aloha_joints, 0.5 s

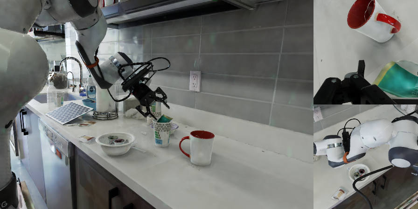R joints 51 47 -17 -82 -40 96 0, 603 229 153, 19 -83 -53, -71 26 -66, 69. Camera 29 -424 366, 63 75 -20, 77 -63 3
[0.892, 0.819, -0.293, -1.425, -0.691, 1.677, -0.002, 0.78]

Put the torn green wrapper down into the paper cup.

[0.918, 0.735, -0.293, -1.544, -0.707, 1.690, 0.036, 0.79]
